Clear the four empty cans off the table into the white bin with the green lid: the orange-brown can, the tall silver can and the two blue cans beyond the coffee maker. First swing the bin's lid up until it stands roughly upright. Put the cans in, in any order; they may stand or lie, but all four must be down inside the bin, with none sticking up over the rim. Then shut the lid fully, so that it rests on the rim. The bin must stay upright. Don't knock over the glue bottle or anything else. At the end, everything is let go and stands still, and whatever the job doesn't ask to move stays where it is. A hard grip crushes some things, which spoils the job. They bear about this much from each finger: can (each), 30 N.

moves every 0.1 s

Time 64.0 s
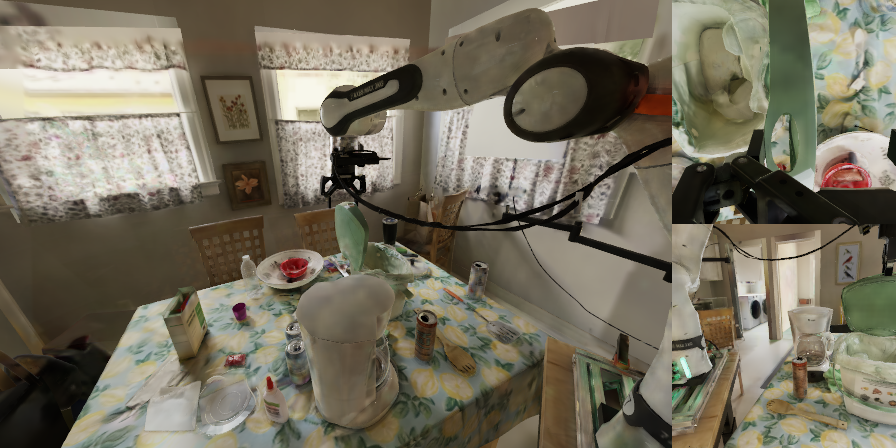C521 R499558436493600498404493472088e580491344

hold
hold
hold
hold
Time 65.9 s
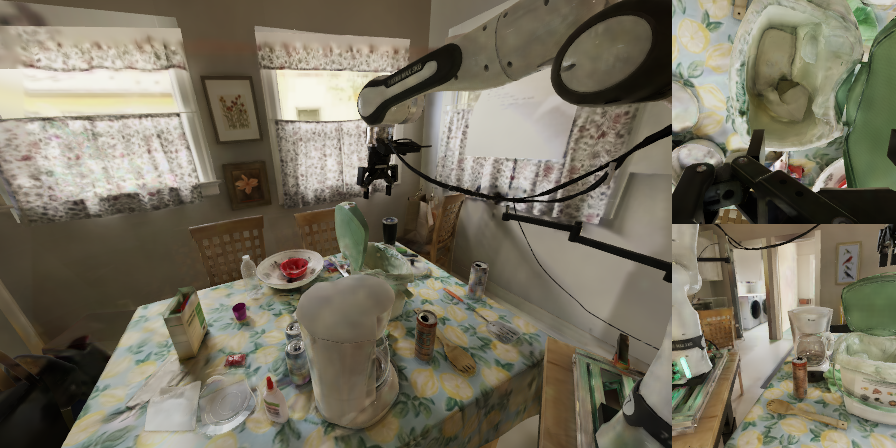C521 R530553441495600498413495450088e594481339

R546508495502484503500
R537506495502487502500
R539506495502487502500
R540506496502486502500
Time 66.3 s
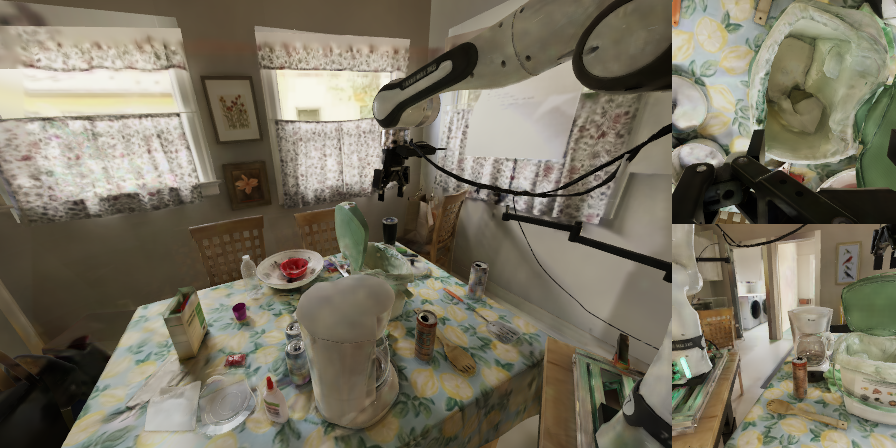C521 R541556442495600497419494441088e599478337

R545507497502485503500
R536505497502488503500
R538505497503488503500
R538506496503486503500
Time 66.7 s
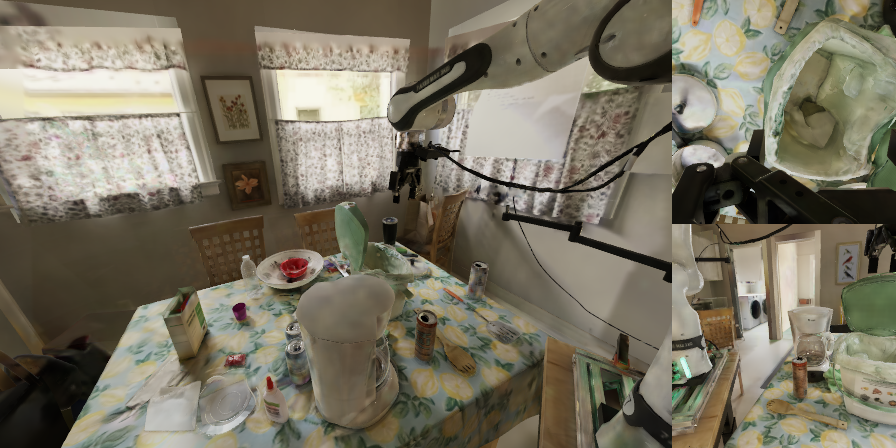C521 R553558443495600497426494433088e603476335

R543507496503485503500
R535505496503488502500
R537505497503488503500
R538506497503486503500
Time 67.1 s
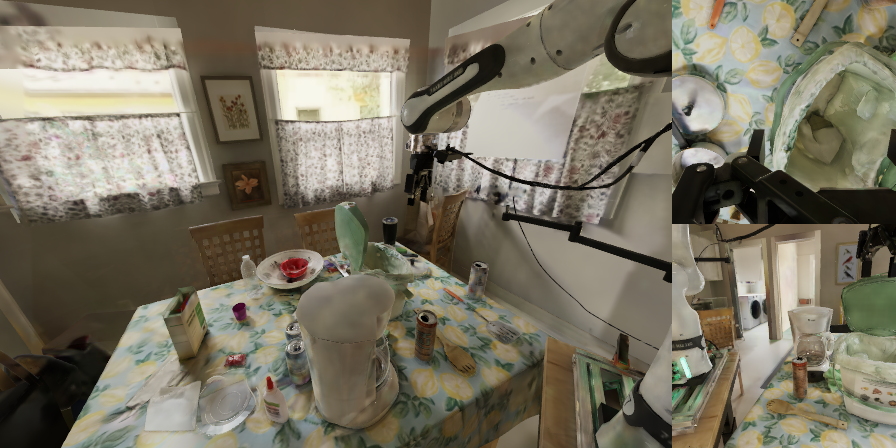C521 R564561443494600497434494425088e606475333

R543508498503484503500
R534506498503488502500
R535506498503488503500
R536507498503486503500
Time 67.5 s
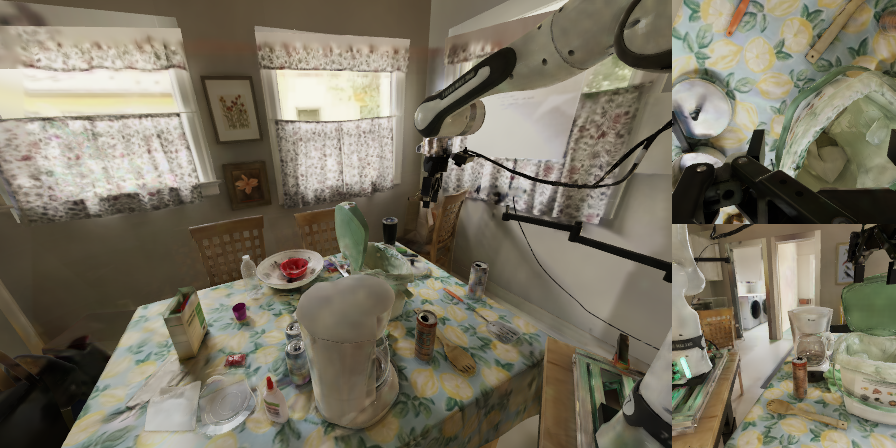C521 R576564444494600497442494419088e609474332

R541509499503484503500
R532507499503488503500
R533508499503488503500
R533510499504486503500
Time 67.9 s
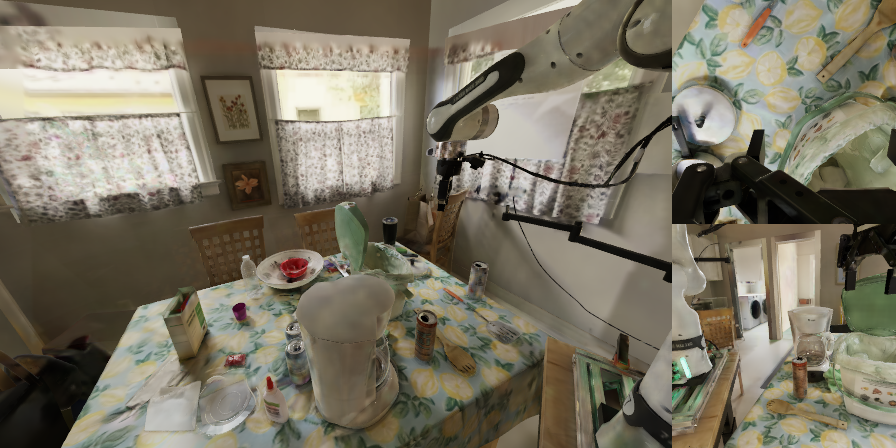C521 R587568445494600496452494413088e611473332

R539512500504484504500
R530508499503488504500
R531510499503487504500
R531512500503486504500
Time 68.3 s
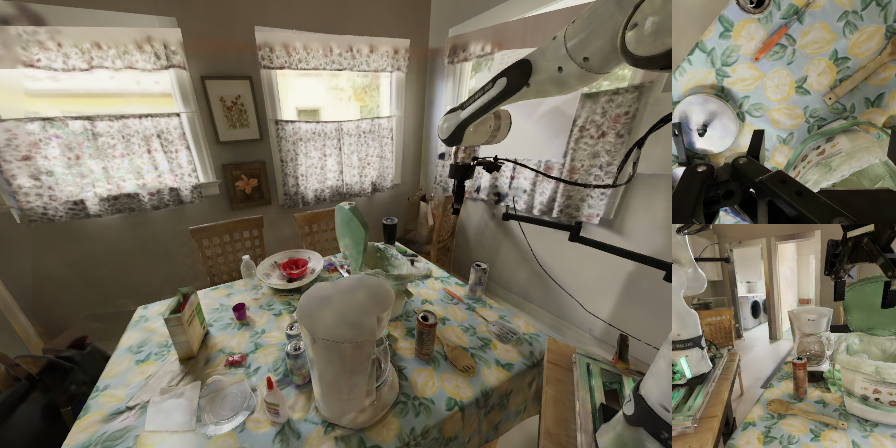C521 R598572445495600496463495407088e613473333

R534516501504484504500
R526512501504488504500
R526516502503487505500
R527519503503486505500
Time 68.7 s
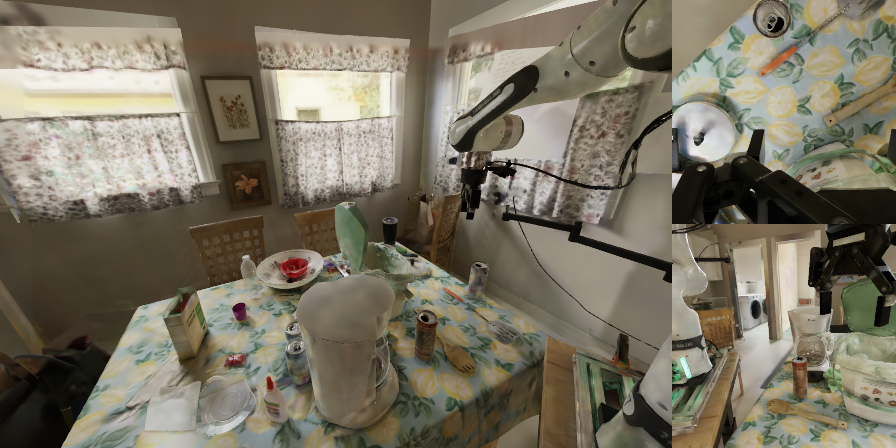C521 R608576445495600496475495403088e615473333

R531524505503484505500
R524520506503488505500
R523524507504487505500
R522528507504485505500
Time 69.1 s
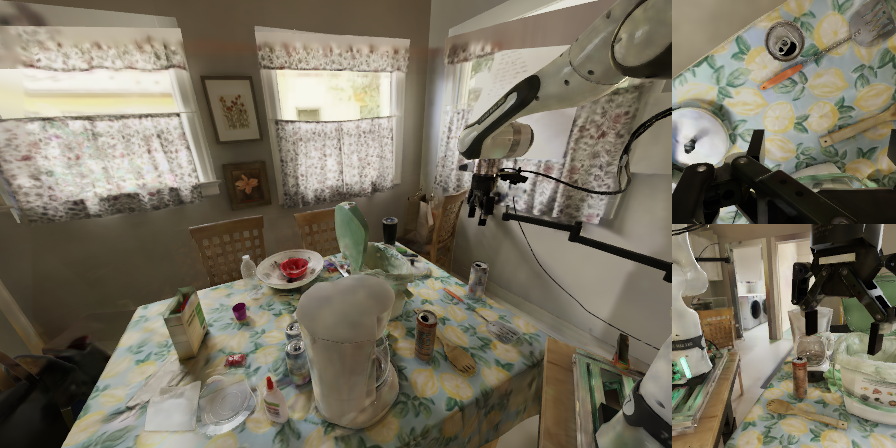C521 R617583445494600496488495401088e616475336

R525533507504483504500
R520526506503487504500
R518529507503487504500
R516533507504486504500
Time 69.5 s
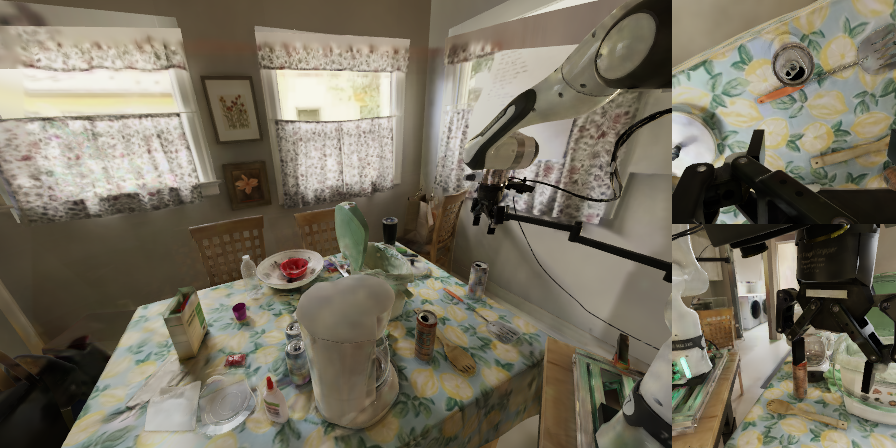C521 R625592445494600495501495400088e616477340

R517539508504484504500
R512531506504488504500
R508532506504489504500
R503529506504490504500
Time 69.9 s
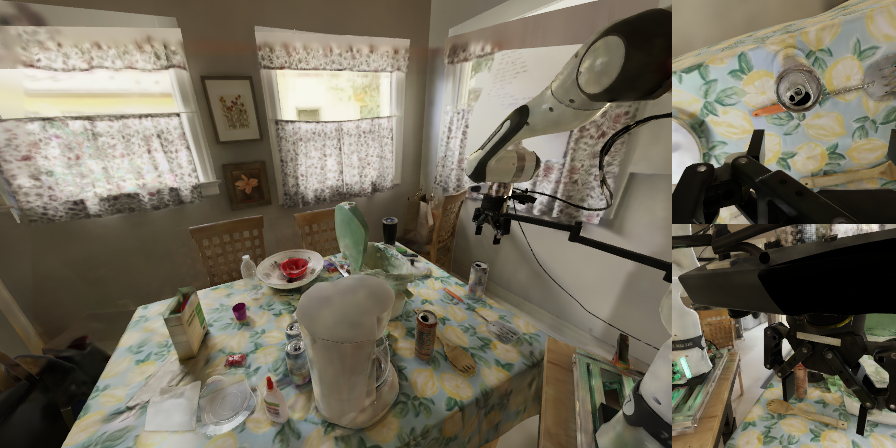C521 R629602446494600495514496401088e616479345

R500528506504490504500
R499526506504491504500
R499522506503492504500
R499514505503495504500
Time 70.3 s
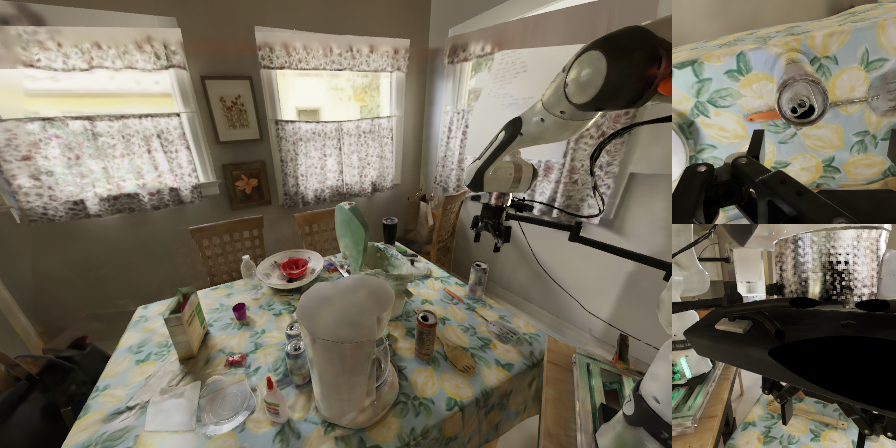C521 R630609446494600495522496402088e615482349

R498511506503497504500
R497509506504498504500
R497509507504499504500
R497510506504499504500
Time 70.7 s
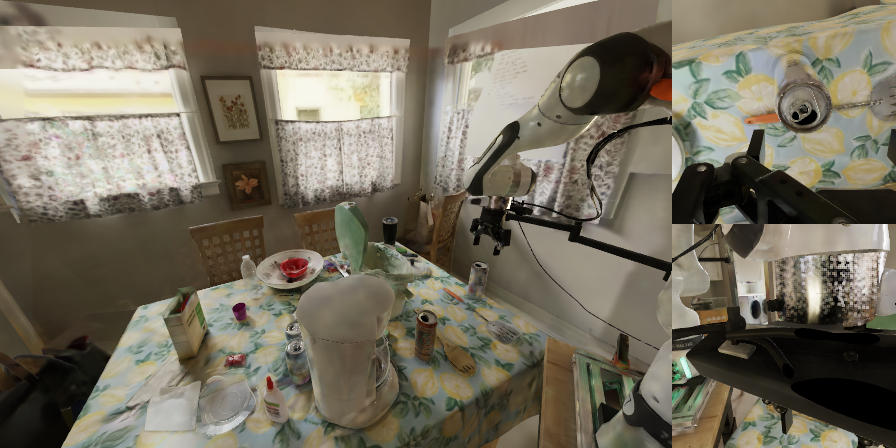C521 R630612446493600495523497403088e615483350

R497511505503499504500
R497511505503499503500
R498508505503499503500
R497505505503499503500
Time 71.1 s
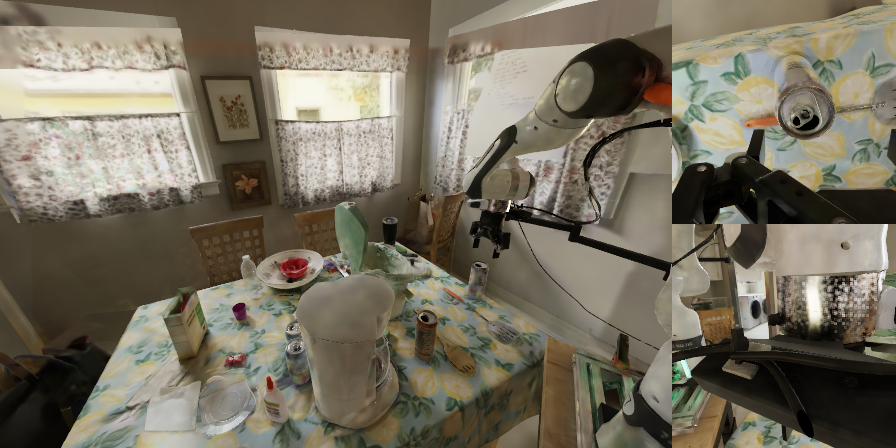C521 R630615446494600495523496403088e615484352

R497502505503500504500
R497500505504500504500
R497500506504500504500
R498500505504499504500
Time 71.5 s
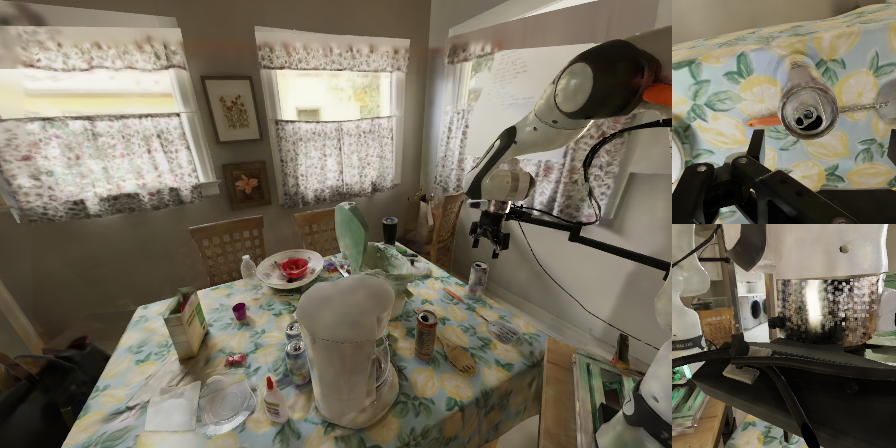C521 R630615447492600496523498403088e615484352

R498500503503499503500
hold
hold
R498499499
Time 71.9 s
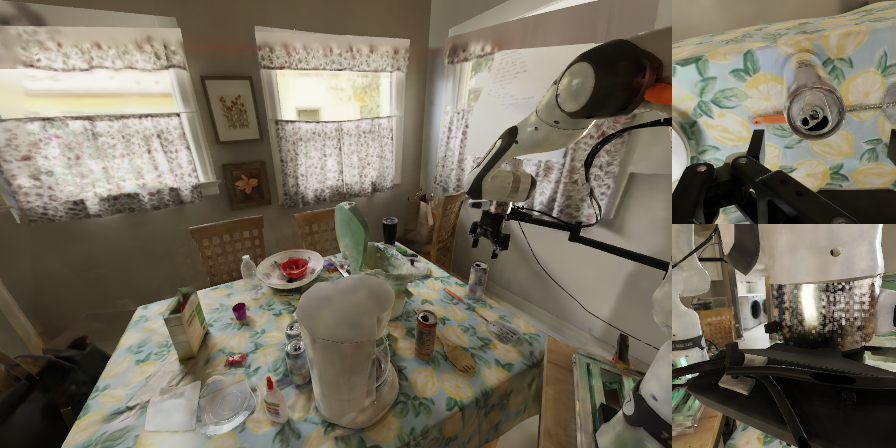C521 R630616448490600498524500403088e616484352

R499498499
R499498499
R500498499
R500498499
R500498499
R500498499
R500498499
R500499498
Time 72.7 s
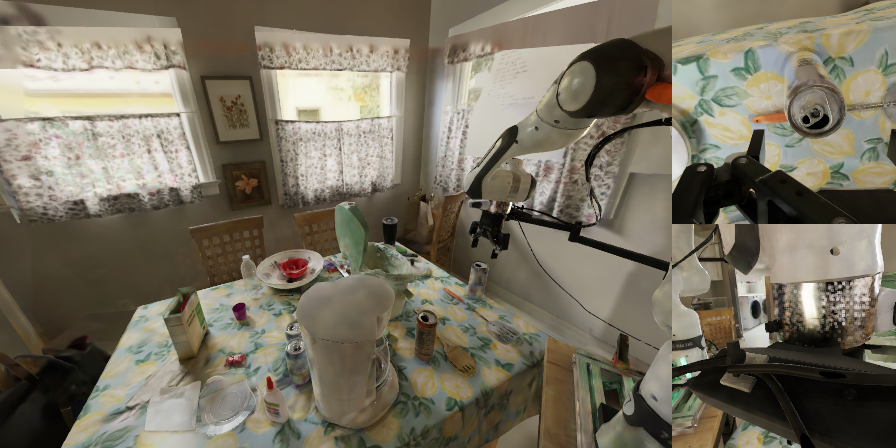C521 R630615448490599498524501403088e616484352

hold
hold
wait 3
R500509501
R500519501
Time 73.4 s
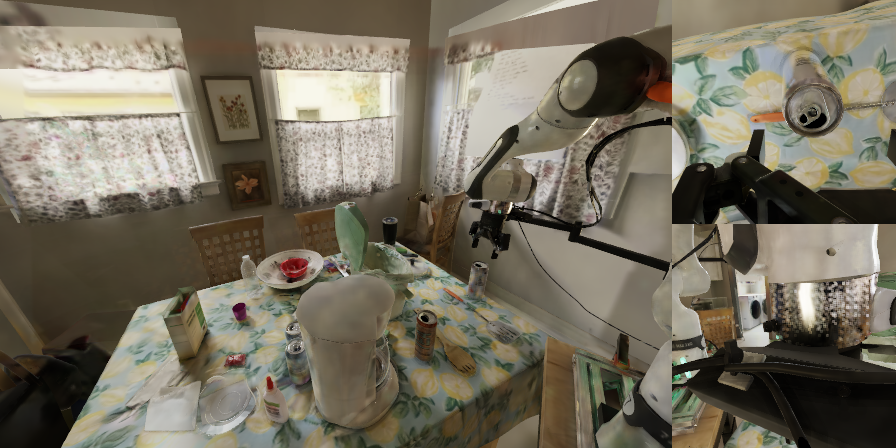C521 R630616447490599498524500403088e616484352

R500531502
R500542503
R501545504
R501543505
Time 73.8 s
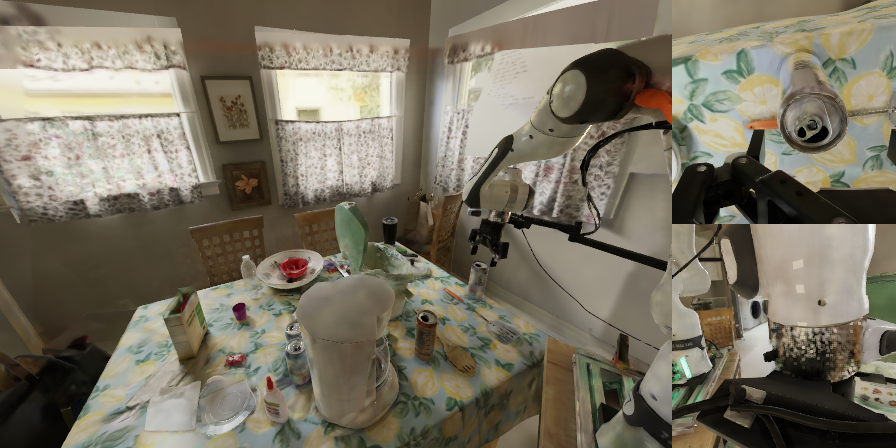C521 R629624446490599498524501403088e615487355

R501535506
R501526507
R501517508500500500468
R501511509500500500468
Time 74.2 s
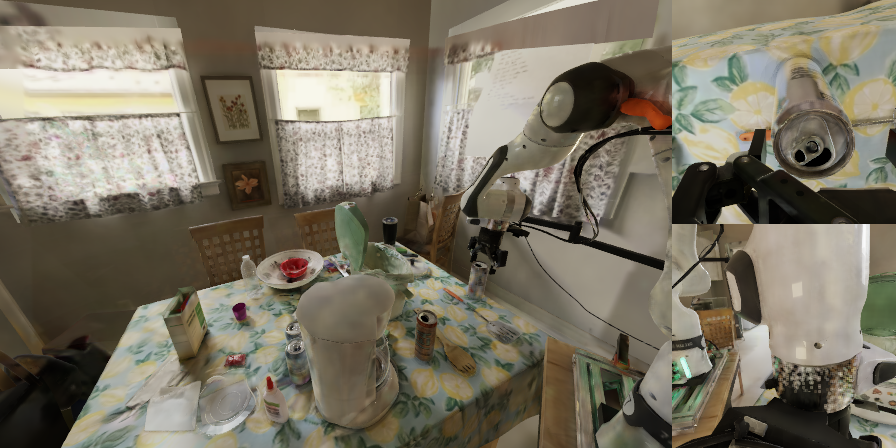C521 R629630445490600498524500403082e615489358

R501507510500500500470
R501507510500500500480
R501507509500500500489
R501507509
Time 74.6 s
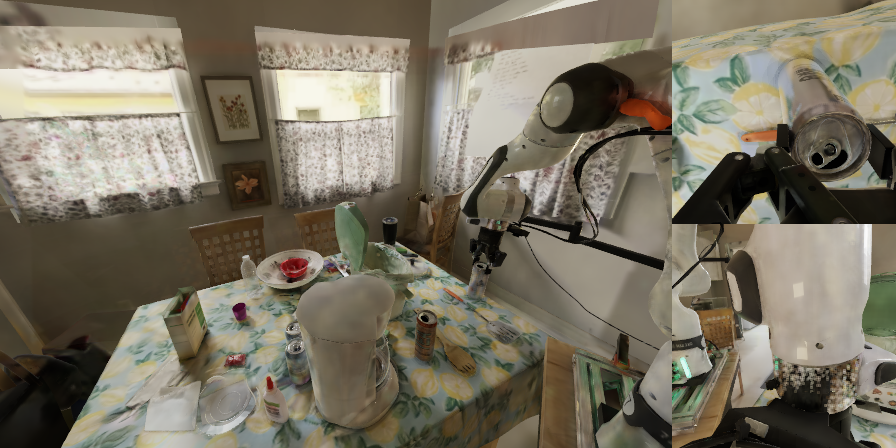C521 R629630446491600498524500403057e615490359

R500507507
R500507505
R499506503
R500505500
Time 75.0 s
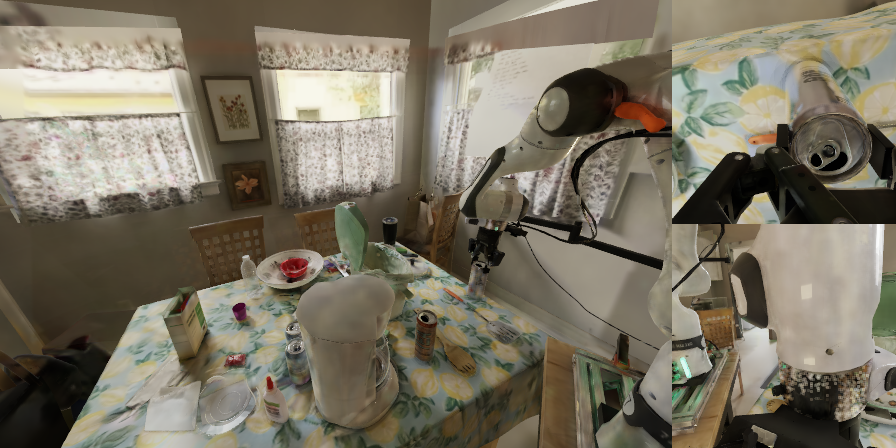C521 R629631448491600499524501403057e615491360

R500505498
R501504496
R501504495
R501495495
R500485495
R499469495
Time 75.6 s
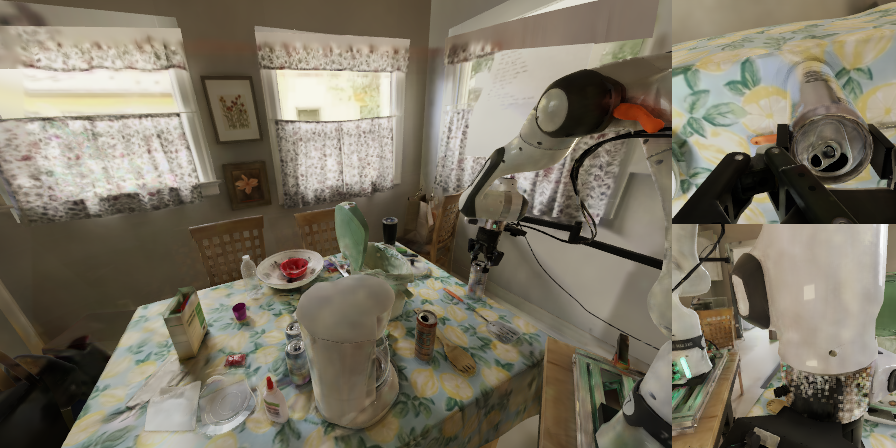C521 R629631449490600499524501403057e615491360

R499453495
R493438492
R488428489
R481429486497501499500
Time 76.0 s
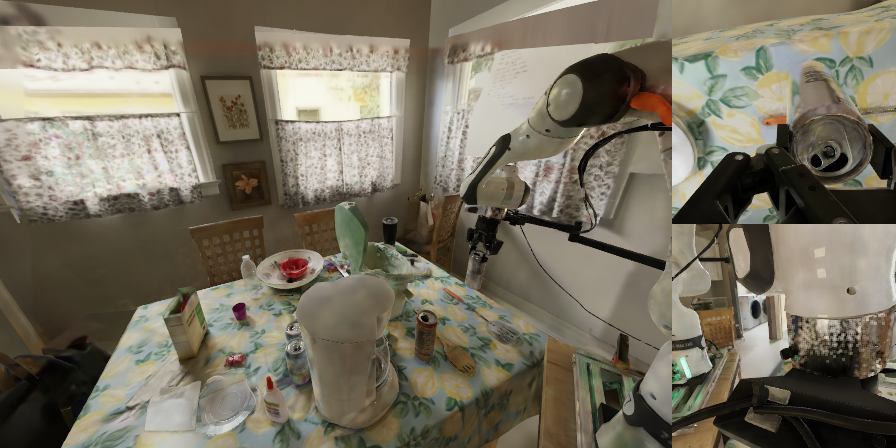C521 R627618451488599500525503403057e616487355

R476434483497501498500
R483453482497502498500
R492470482497502497500
R501484482497502497500
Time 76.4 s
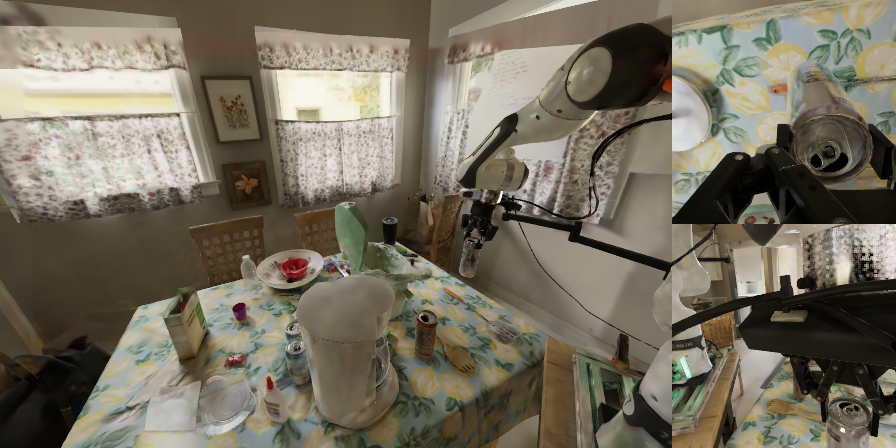C521 R620606452487599500525503403057e615482349

R505492482497502496500
R505493482497502496500
R504492483497502497500
R501491485498501498500
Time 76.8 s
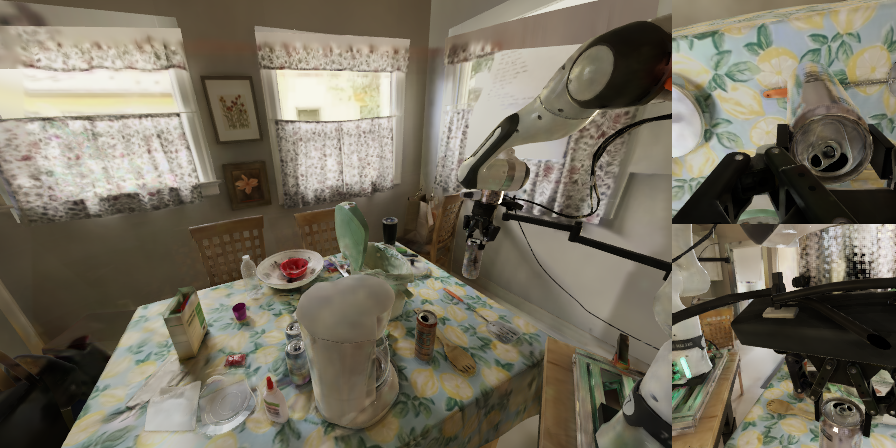C521 R622606449490599498524501403057e615481348

R500491489
R500493493
R500497497
hold
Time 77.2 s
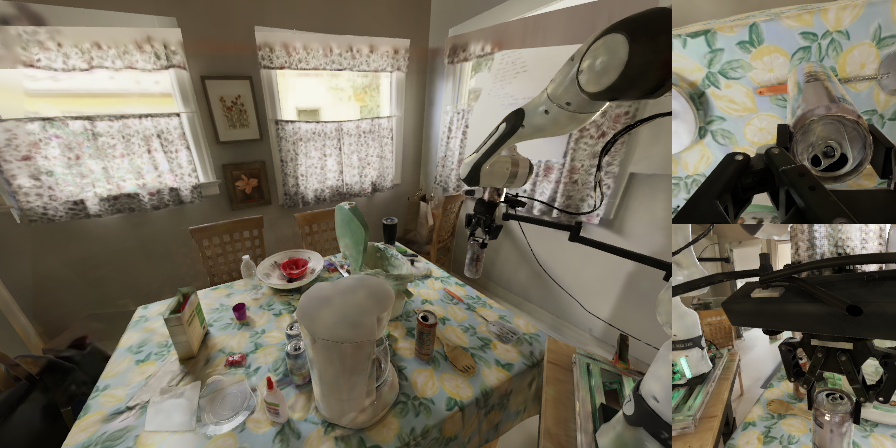C521 R622604446490599498524500403057e615479345

R500502502
R500503503
R500502503
R500502503
R500502503
R500502503
R500502503
R500502503
R500502503
R500502504
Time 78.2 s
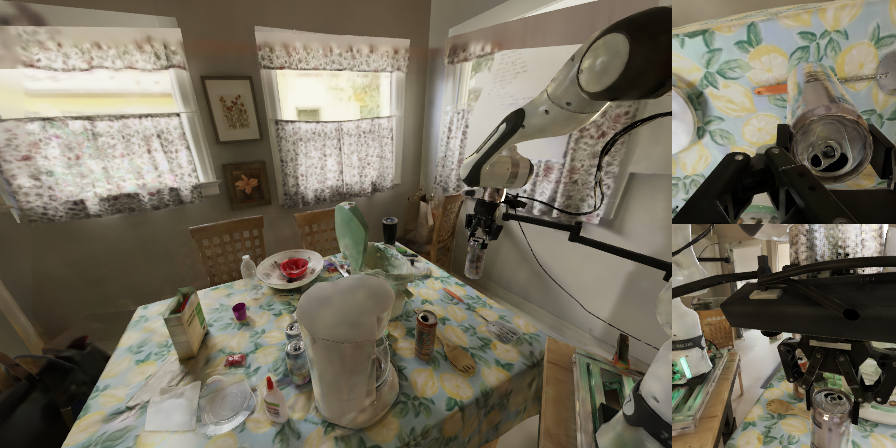C521 R622604446490599497524500403057e615479345

R500501504
R500500504
R500500503
hold
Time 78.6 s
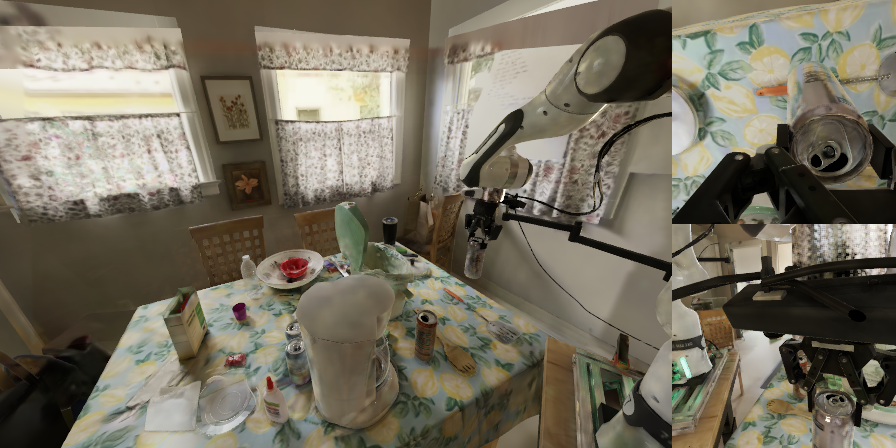C521 R622604447490600498524500403057e615480345

hold
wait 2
R487491499
R475483499
R458471497
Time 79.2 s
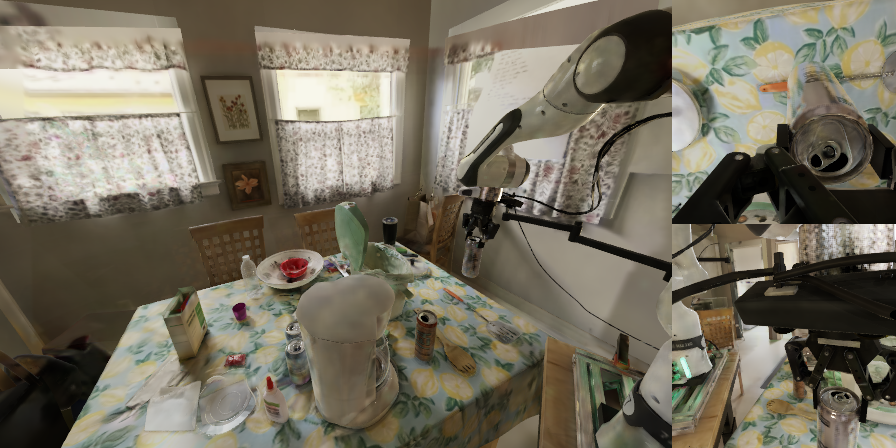C521 R618603448490600498525501403057e615479345

R446461494
R445459490
R449461488
R457466487
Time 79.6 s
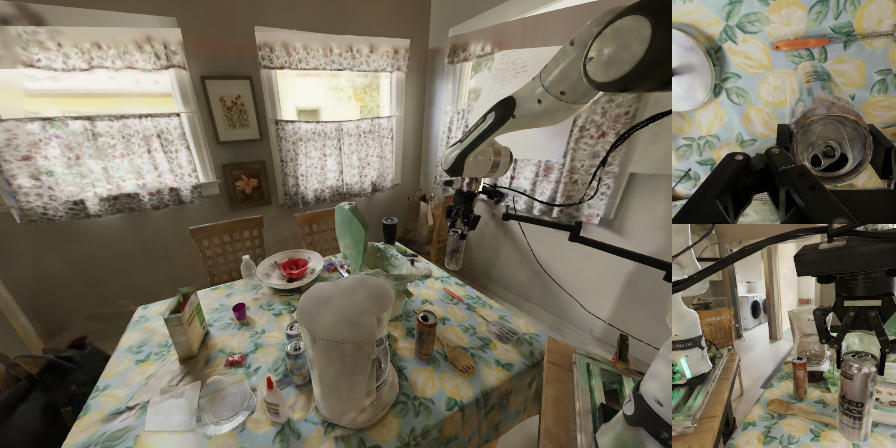C521 R601593448490599499526502403057e612477341

R460471487
R461474488
R460475488
R459475489
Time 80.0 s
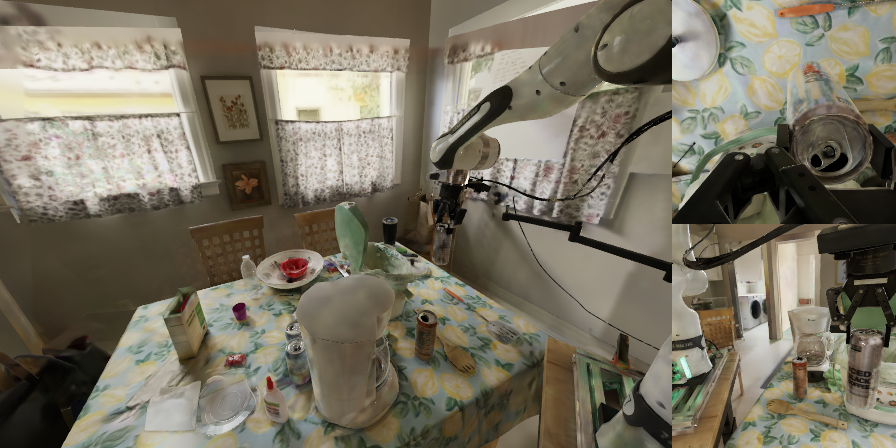C521 R588587447489599499525502403057e610476338

R459475489
R459476490
R459477490
R459478490
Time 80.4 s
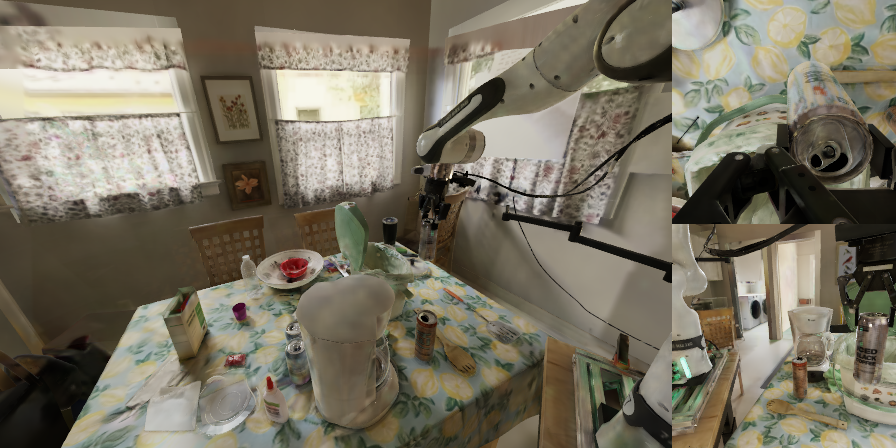C521 R574581446489599499525502403057e608476337

R459479490
R459480490498502499500
R458482491498502498500
R458484492498502498500
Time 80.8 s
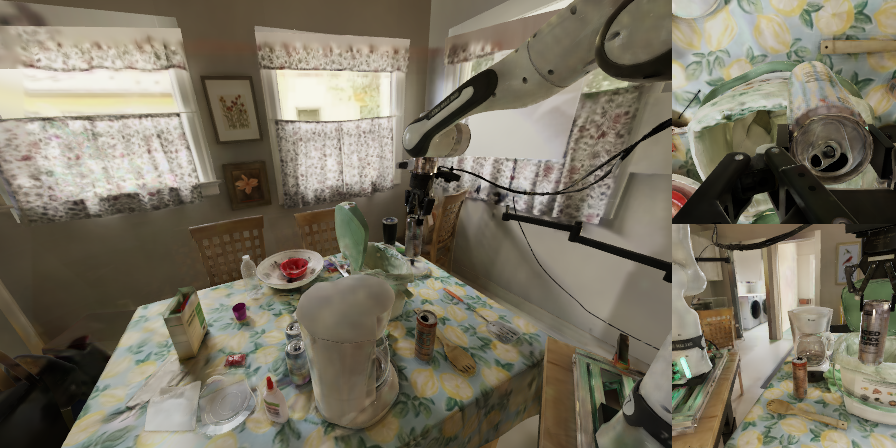C521 R560576444489599498525501403057e606476336

R472490495
R474495497
R478499498
R478500498
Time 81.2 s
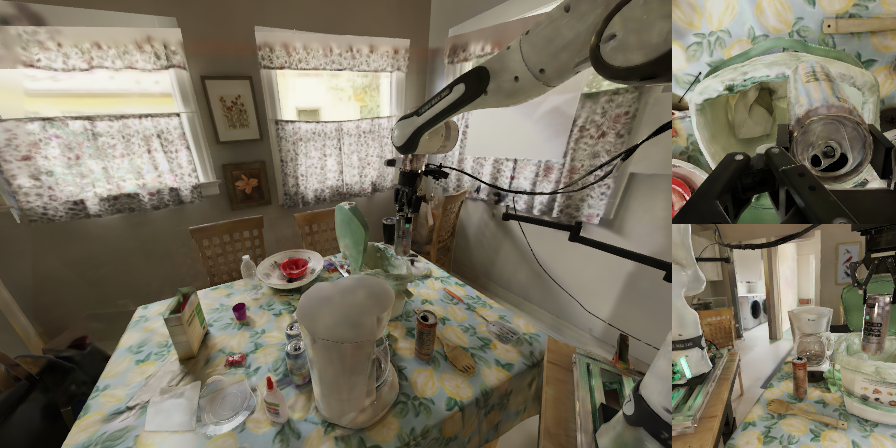C521 R551574443489599498525501403057e603477337

R479500497
R482500497
R488499498
R492500498
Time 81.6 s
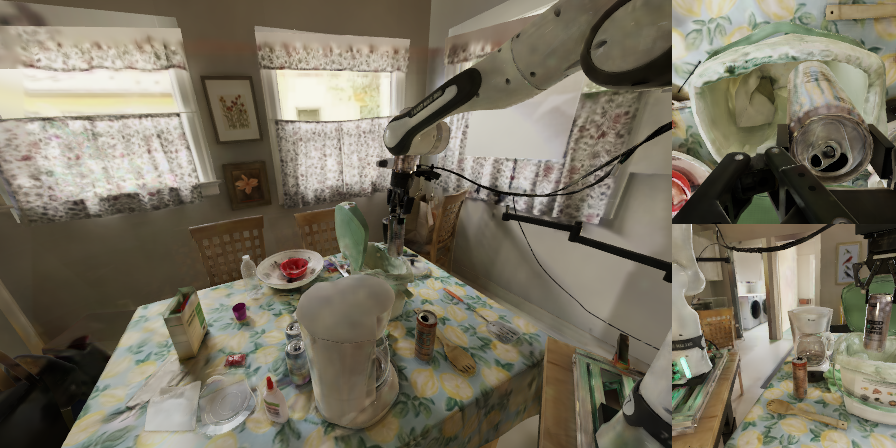C521 R545574442489599498525501403057e601478338

R493501498
R493502498
R492502497
R492503497
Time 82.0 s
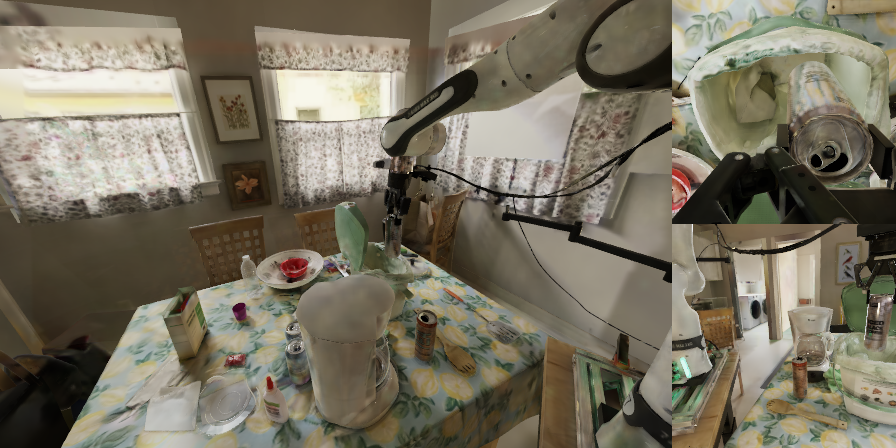C521 R543574442489599498524501403057e600478338

R493502497
R496502498
R498501498
hold
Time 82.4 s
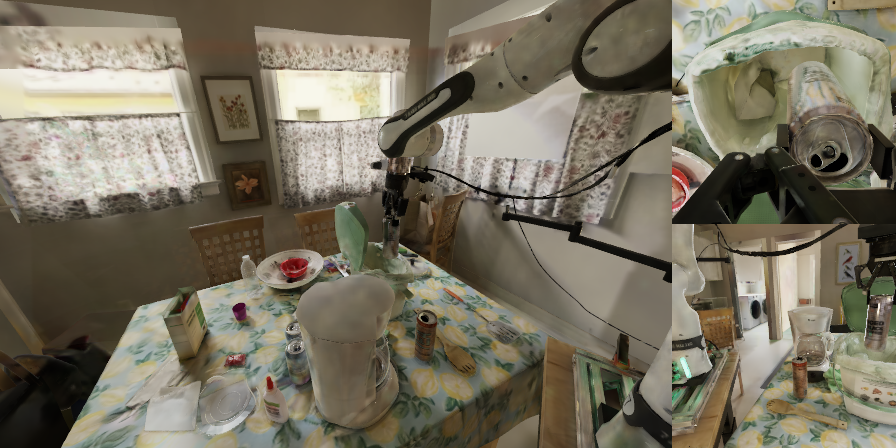C521 R541575442489599498524501403057e599479339

hold
hold
R501499498
hold
hold
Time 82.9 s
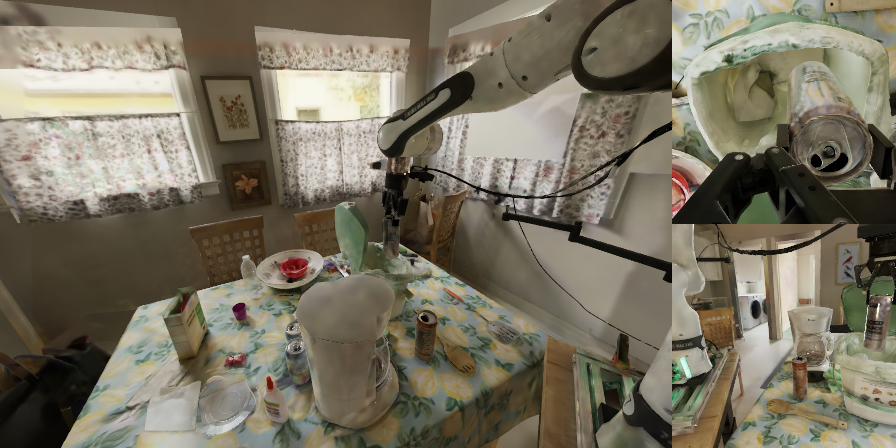C521 R541575441490599497524500403057e599479339

hold
hold
hold
hold
R499512502500498500500
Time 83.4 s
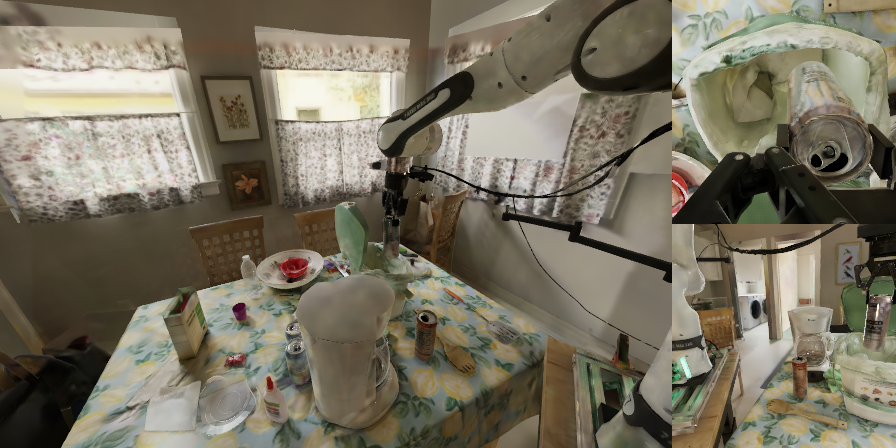C521 R541575441491600497523499403057e599479339

R498523503500496500500
R498537503500495500500
R497547505501495501500
R498548506502495501500
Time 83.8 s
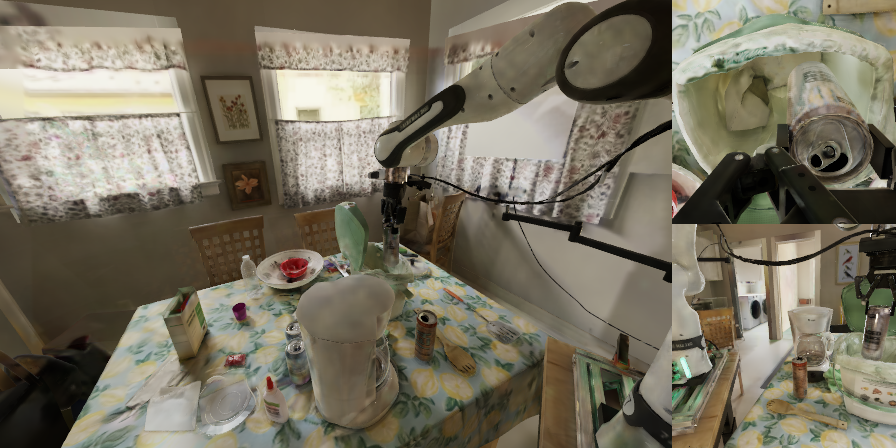C521 R540584441492600495525497403057e597481342

R499550505502496502500
R501550503502496502500
R501546502502497503500
R502546502502497503500
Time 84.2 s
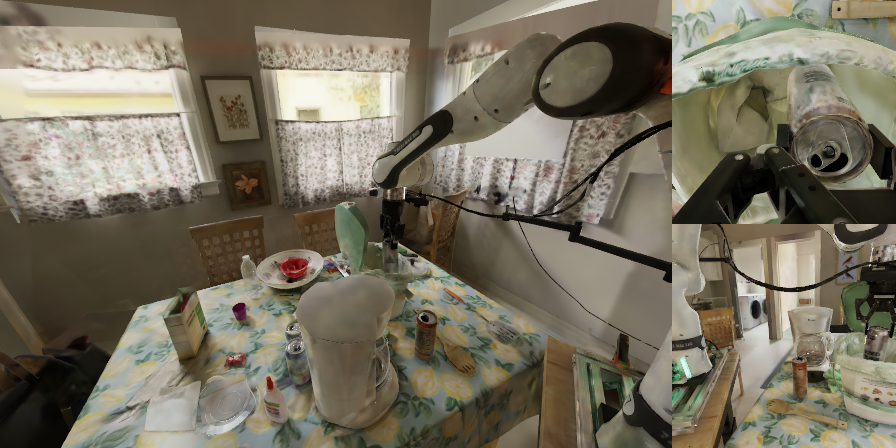C521 R540599442494600495527497404057e594485347

R502547502502498504500
R503543502502498504500
R503542501502498504500
R502538501502498504500
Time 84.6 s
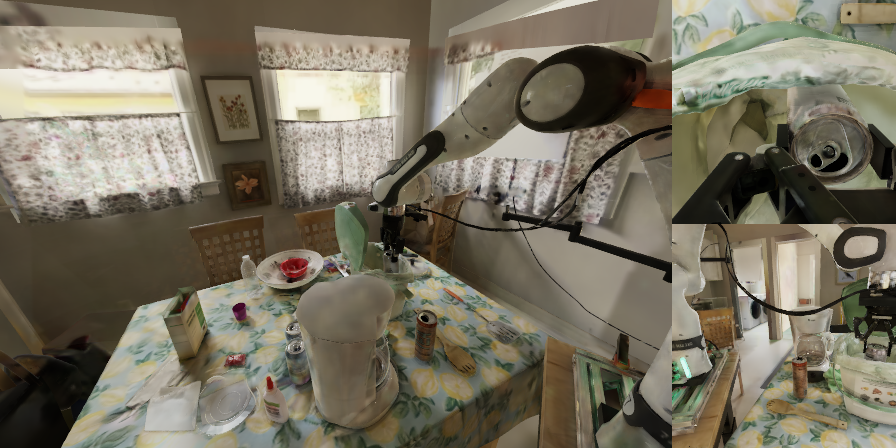C521 R541612442495600495527497404057e591489351

R501534501502499505500
R501525501501499505500
R501520501501499505500
R501516501501499505500
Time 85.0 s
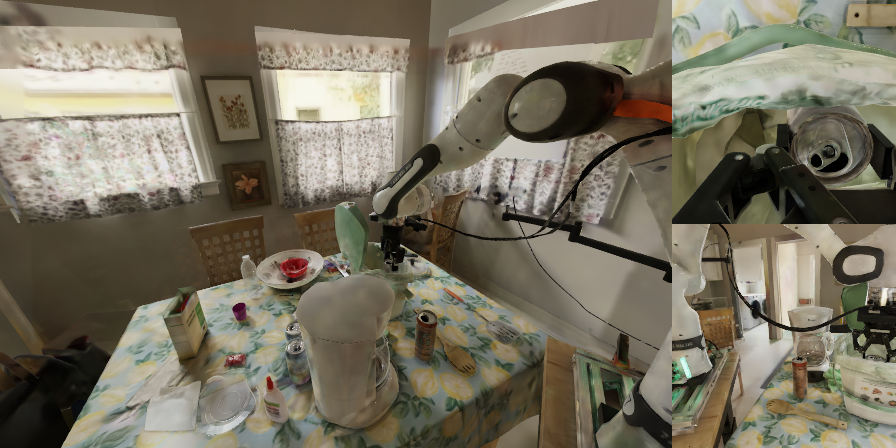C521 R542620442495600495528497404057e590493354

R500514501502499505500
R499513501502499505500
R499512501501499505500
R500509500501499505500
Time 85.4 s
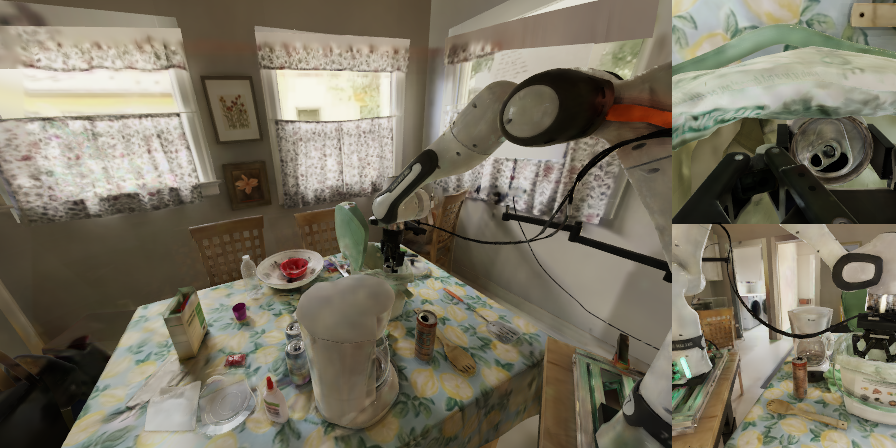C521 R541624442495600495528497404057e589494355

R500509501501499505500
R500509502502499505500
R500509502502499505500
R500507501501499505507
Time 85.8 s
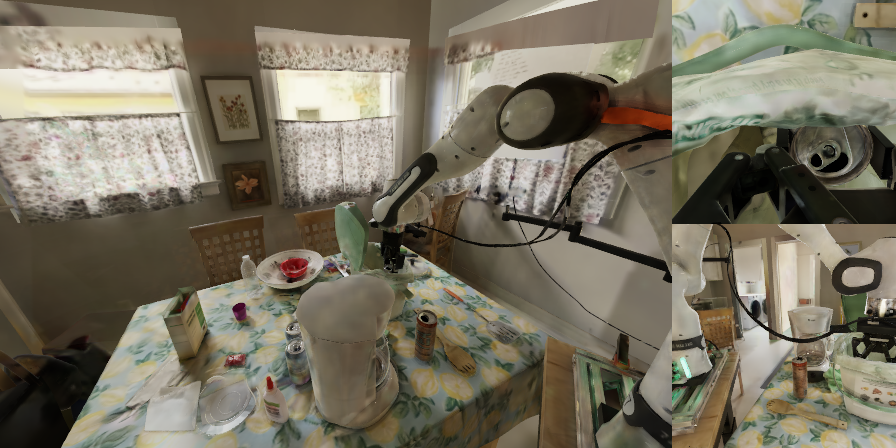C521 R541626442495600495528497404057e589495356

R500504501501500505507
R500502501501500505505
R500501501501499505500
R500501501501499505500
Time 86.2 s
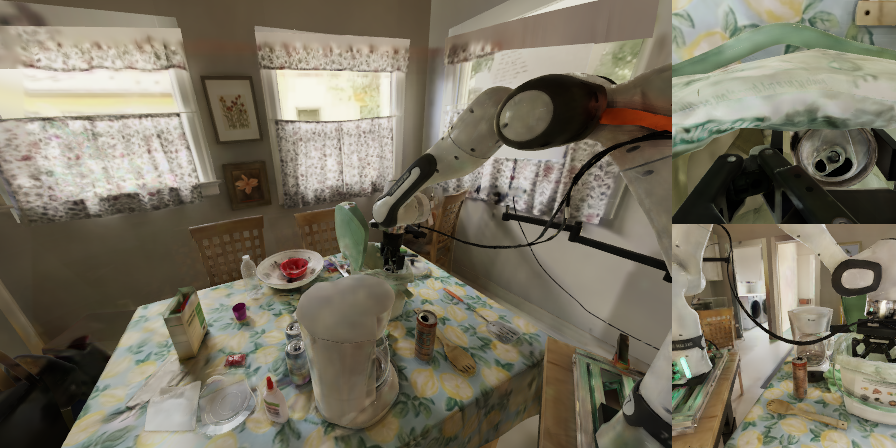C521 R541626442493600495528498404063e589496357

R501501500501499504500
R502501499
R501500498
R500499498
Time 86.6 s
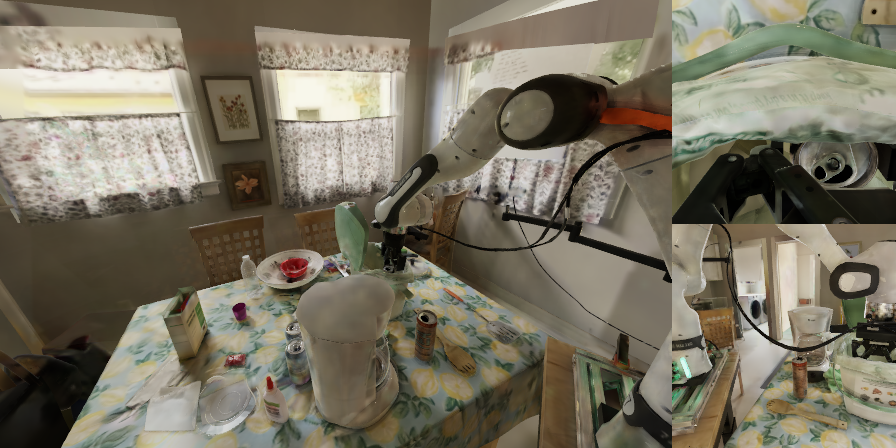C521 R542627443490599496529499404063e590496357

R499498498
R500497498
R501497499
R501497499
R501497499
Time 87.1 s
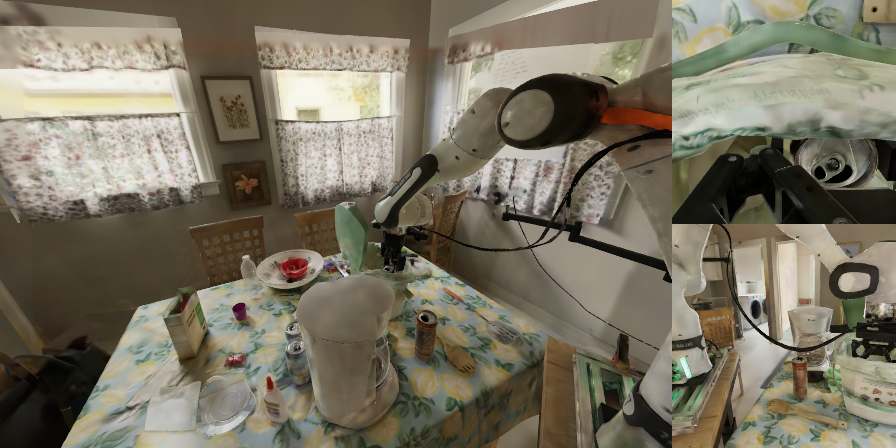C521 R541627443490599496529499404063e590495357

R501498499
R501498499
hold
hold
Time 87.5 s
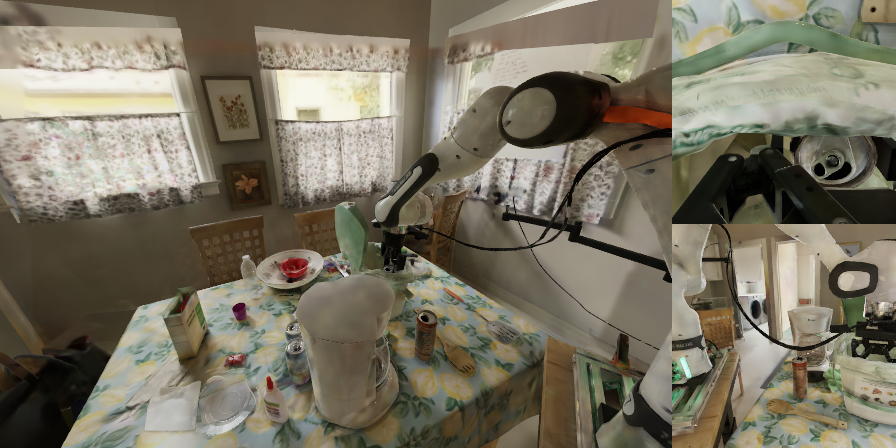C521 R541627443490599496529499404063e590495356

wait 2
R501489500
R501477500
R502457500
R503441499
R508434489499499498500
